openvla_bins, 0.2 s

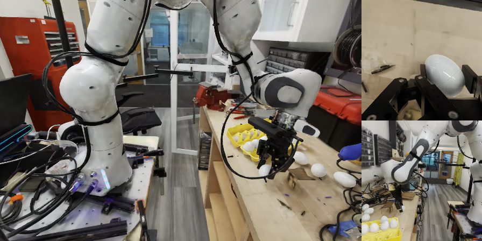R 298 179 614, -24 93 28, -20 -33 92, 52. Camera 467, 2 -90 -44

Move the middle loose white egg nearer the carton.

128 128 128 128 128 128 88
